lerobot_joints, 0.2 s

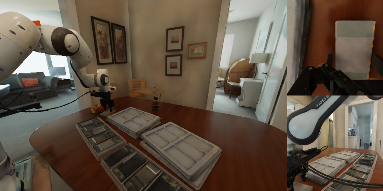R joints 26 45 12 -91 -16 132 27, 560 395 36, 0 -7 -100, -32 94 -6, 71. Camera 181 -494 438, 64 72 -29, 74 -67 -2
{"j1.pos": 26.2, "j2.pos": 45.1, "j3.pos": 11.6, "j4.pos": -91.1, "j5.pos": -15.9, "j6.pos": 132.4, "j7.pos": 27.4, "grip.pos": 80}

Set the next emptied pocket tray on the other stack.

{"j1.pos": 21.5, "j2.pos": 38.6, "j3.pos": 11.9, "j4.pos": -96.6, "j5.pos": -13.6, "j6.pos": 132.1, "j7.pos": 24.4, "grip.pos": 48}
